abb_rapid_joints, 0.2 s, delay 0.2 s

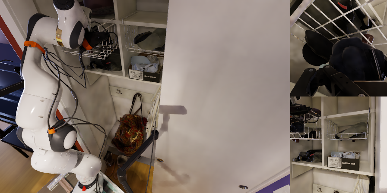R joints 20 -20 0 -75 17 101 -45, 434 234 277, 55 51 -67, -83 45 -34, 75. Camera -68 -495 575, 62 42 -66, 57 -82 0
MoveAbsJ [19.7,-20.3,0.1,-75.5,17.4,101.0,-45.2], vmax, fine, tool0;
g_MoveTo 75.0;

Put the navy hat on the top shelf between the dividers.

MoveAbsJ [19.5,-31.3,0.5,-89.7,19.7,115.0,-45.5], vmax, fine, tool0;
g_MoveTo 34.5;
